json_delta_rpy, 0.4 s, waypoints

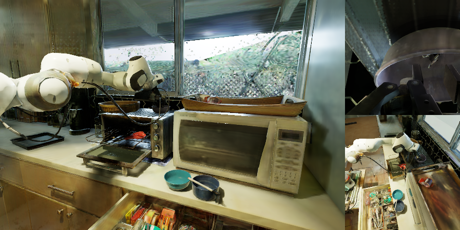R 909 -20 289, 62 -1 -79, 2 100 0, 29. Camera 37 -594 433, 86 48 -18, 49 -87 0

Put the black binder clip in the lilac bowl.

{"arm": {"position": {"x": -35.2, "y": 15.2, "z": 43.4}, "rotation": {"roll": -0.8, "pitch": 0.1, "yaw": 4.3}, "grip": 0.32}}
